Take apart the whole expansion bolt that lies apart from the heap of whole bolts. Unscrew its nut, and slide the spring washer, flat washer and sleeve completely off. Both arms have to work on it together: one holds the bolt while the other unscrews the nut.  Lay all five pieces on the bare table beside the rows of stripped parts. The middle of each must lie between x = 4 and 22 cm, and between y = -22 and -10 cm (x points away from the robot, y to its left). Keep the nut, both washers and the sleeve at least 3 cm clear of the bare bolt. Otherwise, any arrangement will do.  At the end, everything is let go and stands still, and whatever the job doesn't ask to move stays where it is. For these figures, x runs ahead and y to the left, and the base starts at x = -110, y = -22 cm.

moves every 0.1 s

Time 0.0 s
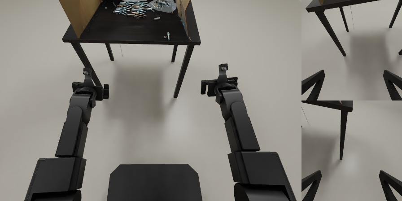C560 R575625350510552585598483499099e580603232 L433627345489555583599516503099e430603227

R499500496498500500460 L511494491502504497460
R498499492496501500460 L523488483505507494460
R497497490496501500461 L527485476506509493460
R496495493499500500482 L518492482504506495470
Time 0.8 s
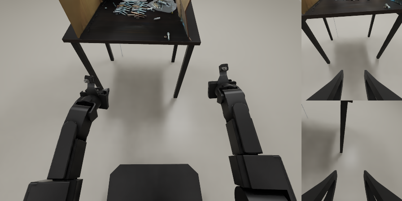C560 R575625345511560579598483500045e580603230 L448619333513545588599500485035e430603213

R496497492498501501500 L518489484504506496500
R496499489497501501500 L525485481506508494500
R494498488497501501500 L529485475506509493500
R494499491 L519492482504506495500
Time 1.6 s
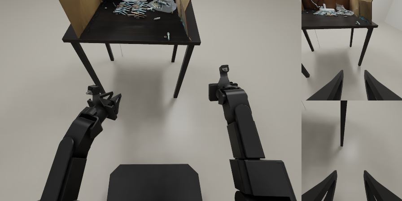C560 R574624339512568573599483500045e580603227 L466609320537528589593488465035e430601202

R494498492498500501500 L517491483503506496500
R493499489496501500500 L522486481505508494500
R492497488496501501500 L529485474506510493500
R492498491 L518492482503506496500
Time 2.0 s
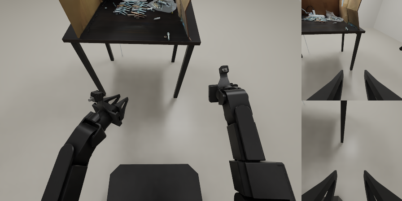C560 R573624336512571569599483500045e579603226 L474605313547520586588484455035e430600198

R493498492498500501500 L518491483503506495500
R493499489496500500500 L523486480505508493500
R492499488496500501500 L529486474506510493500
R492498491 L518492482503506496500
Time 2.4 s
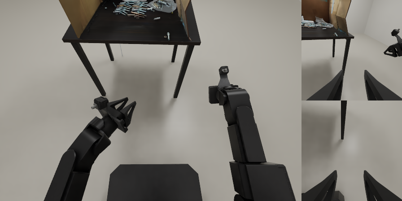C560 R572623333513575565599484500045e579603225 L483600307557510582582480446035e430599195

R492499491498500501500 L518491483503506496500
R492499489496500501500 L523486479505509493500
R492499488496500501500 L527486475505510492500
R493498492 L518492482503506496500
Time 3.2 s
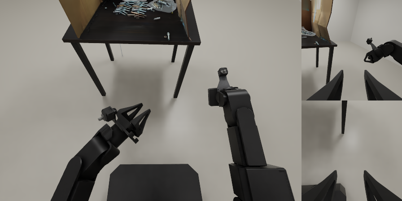C560 R571623328513579559599484500045e578604224 L496592297569494572569477431035e430598193

R495499494 L510496489501503497500
R495499494499500501500 L509496490501503498500
R495500494 L508496491501502498500
R495499495499500500500 L508496492502502498500
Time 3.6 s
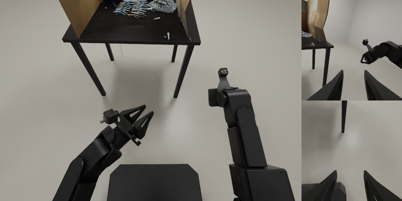C560 R570623327513580558599484500045e578604224 L498591294571491569566476429035e430598192

R495500495 L508497492502502498500
R494500495499500501500 L508497492501502498500
R494500495 L506499494
R495499496 L505499495
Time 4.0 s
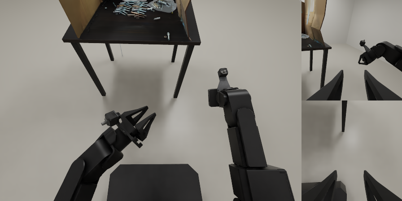C560 R570623327513581557599484500045e578604224 L500590293573489568565476427035e430598192

R495500497 L503499496
R495500497 L503499496
R495501497 L503499496
R495500497 L503499496
R496500497 L503499497
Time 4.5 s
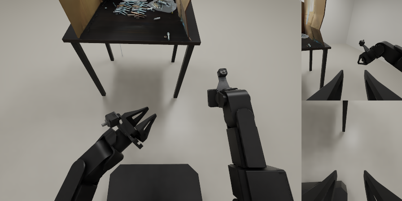C560 R569623326512581557599485500045e577604223 L500590292573489568564476427035e430598191

R499500498 L502498499
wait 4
B504502500
B509504500
B514506500
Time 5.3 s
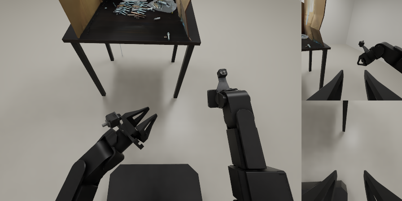C560 R569623326512581557599485500045e577604223 L501590292573489568564476427035e431598192

B517507500
B519508500
B519508500
B519508500
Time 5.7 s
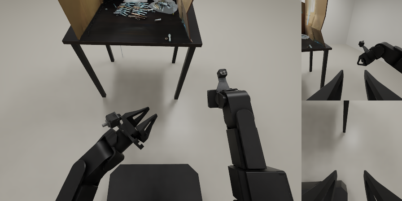C560 R569625327511581557599485502045e578606225 L501592293572489569565476428035e433600191

B519508500
B519508500
B519508500
B519508499
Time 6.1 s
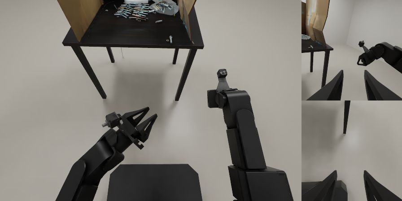C560 R570628327512581557599485502045e579609224 L502595292572489568565476428035e433603191

B519508499
B519509500
B519509500
B519509500
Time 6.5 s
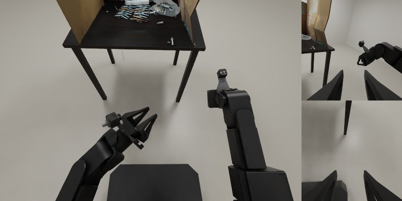C560 R570625327512581557599485500045e577606224 L501592293573489568564476427035e431600193

B520508499
B520508500
B520508500
B519508499
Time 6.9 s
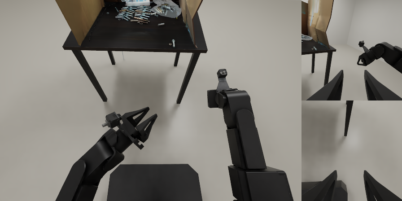C560 R570627328513581557599485500045e578609225 L502594295573489567564476427035e432603194

B519508499
B519508500
B519508500
B519508500
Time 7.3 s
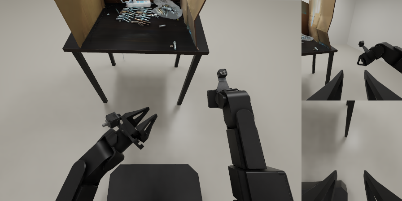C559 R572625329513581557599485500045e580606226 L504592295573489567564476427035e433600195

B519508499
B519509499
B519509499
B519509500
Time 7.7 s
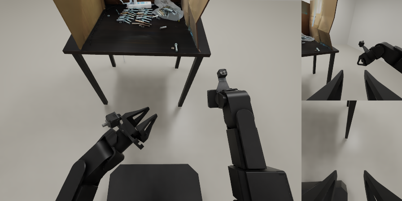C560 R571627326513581557599485500045e579609223 L503594292573489567564476427035e432603192

B519508500
B519508499
B519508499
B519508500
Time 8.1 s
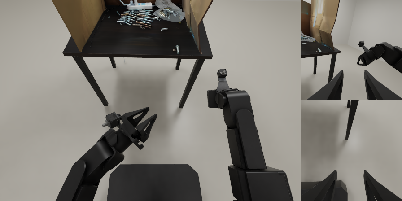C560 R573623327513581557599485500045e580605225 L504590294573489567564476427035e434599194

B519508500
B519508499
B519508499
B519508500
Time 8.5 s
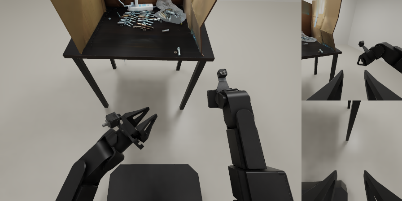C560 R570626326513581557599485499045e576607223 L501593294574489567563476426035e430601194

B520508499
B520509499
B520509499
B519509500
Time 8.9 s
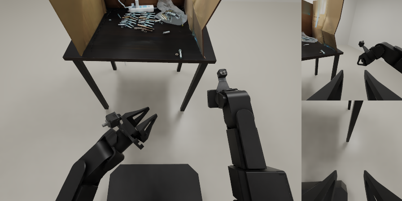C560 R573627331513581557599485500045e581608228 L505594297573489567564476427035e434602197

B519508500
B519508499
B519508499
B519508500
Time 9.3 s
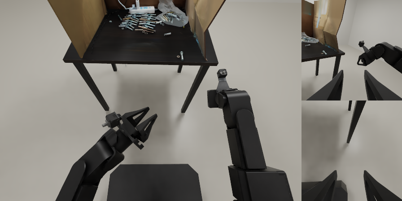C560 R572628325513581557599485499045e579609222 L504595292573489567563476426035e433603192

B519508500
B519508499
B519508499
B519508500
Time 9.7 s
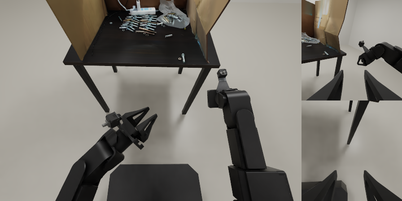C560 R570625328512581557599485500045e578606225 L502592294573489568564476427035e432600193

B519509500
B519509499
B519509499
B519508500
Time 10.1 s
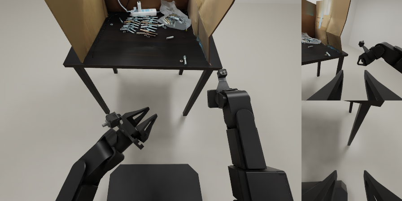C561 R569625327513581557599485500045e577606224 L501592294573489567564476427035e430600193

B519508499
B519508499
B519508500
B520508500
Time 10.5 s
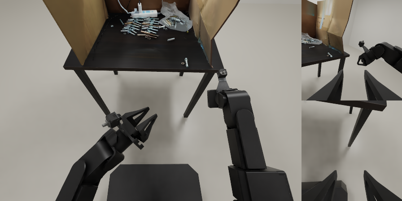C560 R571627328512581557599485501045e579608226 L503594295573489568564476427035e433602194

B520508499
B520508499
B519508499
B519509500
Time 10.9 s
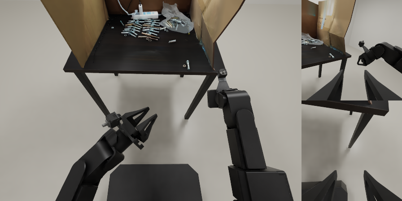C560 R566623328512581557599485501045e574605226 L498590295573489568564476427035e428599194

B519509500
B519509499
B519508499
B519508500
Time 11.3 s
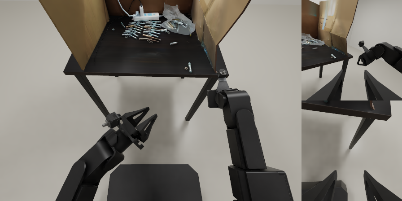C560 R566626332512581557599485500045e574607229 L497593298573489568564476427035e428601198

B519508500
B519508499
B519508499
B519508500
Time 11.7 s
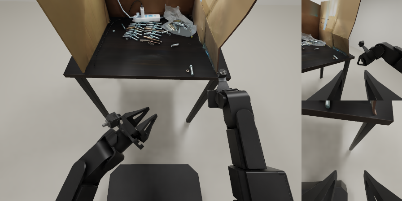C560 R570626330512581557599485500045e578607227 L502593296573489568564476427035e432601196

B519508500
B519508499
B519508499
B519509500
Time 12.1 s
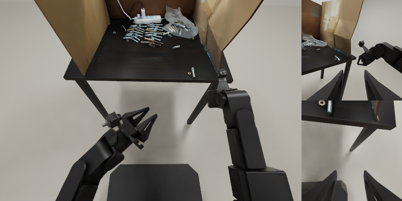C560 R569622328512581557599485500045e577603225 L501589295573489568564476427035e431597194

B519509500
B519509499
B520508499
B520508499
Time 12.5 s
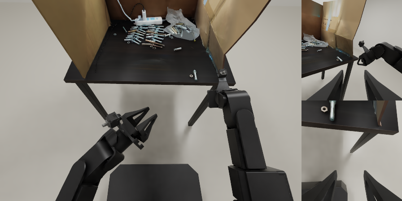C561 R571629326513581557599485499045e577611223 L502596293574489567563476426035e430605194

B520508500
B519508500
B519508499
B519508499
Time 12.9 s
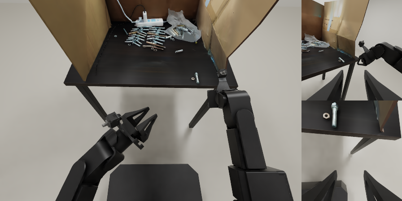C560 R571625328512581557599485501045e579606226 L503592295573489568564476427035e433601194

B519508499
B519508500
B519509500
B519509499
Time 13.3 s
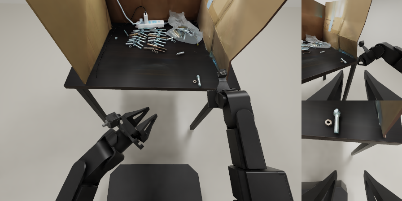C559 R570624326513581557599485500045e578605224 L502591293573489567564476427035e431599193

B519509499
B519508500
B519508500
B519508499
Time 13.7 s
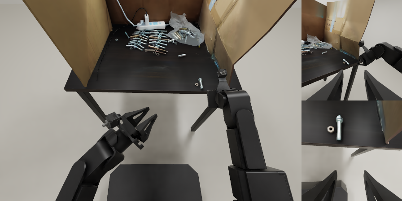C560 R569626328513581557599485500045e576607225 L501593295573489567564476427035e430601195

B519508499
B519508500
B519508500
B519508499
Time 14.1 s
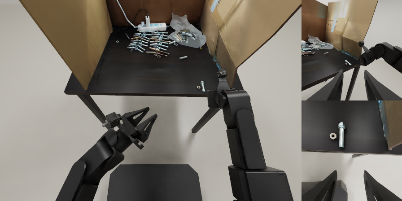C560 R568622331513581557599485500045e576603228 L500589297573489567564476427035e429597197

B519508499
B519509499
B519509500
B520509500
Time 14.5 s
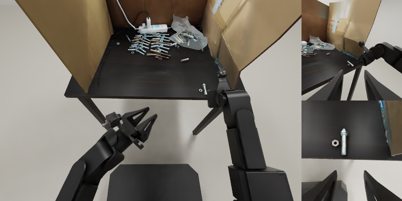C561 R569626327512581557599485500045e577608224 L500593293573489568564476427035e431602193

B520508499
B520508499
B519508500
B519508500
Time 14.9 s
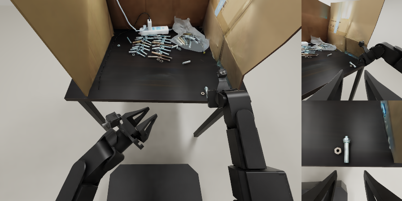C560 R568624329512581557599485501045e577605226 L500591294572489568565476428035e431599193

B519508499
B519508499
B519508499
B519508500
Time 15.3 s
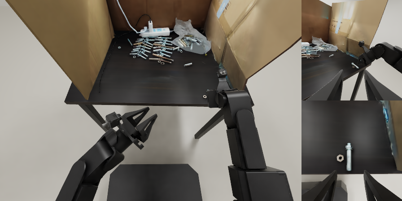C560 R570625329512581557599485500045e578607226 L502592296573489568564476427035e432601195

B519509500
B519509499
B519509499
B519508500
